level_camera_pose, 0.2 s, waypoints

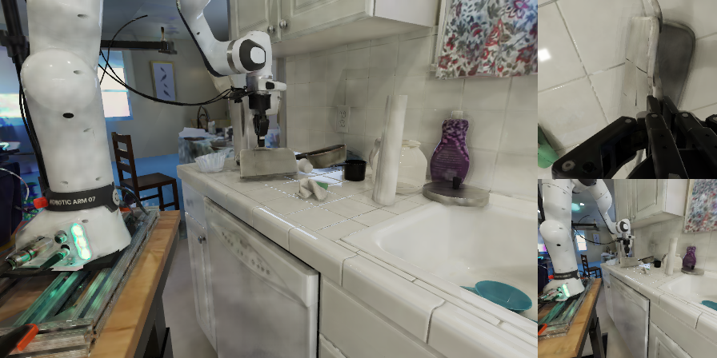R -31 153 1007, -1 100 -2, -27 2 96, 9. Camera 284, -1 27 96, 100 3 0
R492538502499600498473502596009

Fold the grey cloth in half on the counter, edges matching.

R491545515500600499474501596000
